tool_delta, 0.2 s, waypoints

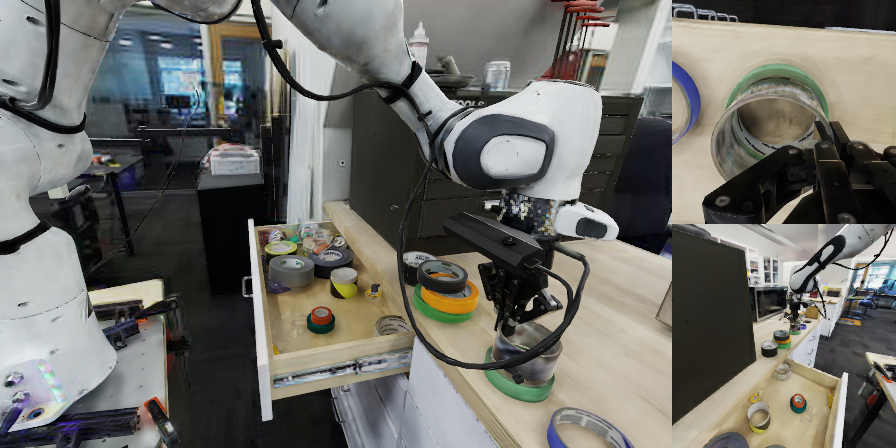R 270 322 416, 0 100 0, -33 0 95, 3. Camera 388, 1 36 93, 100 -2 0

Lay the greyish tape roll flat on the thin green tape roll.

R499500504500500500498
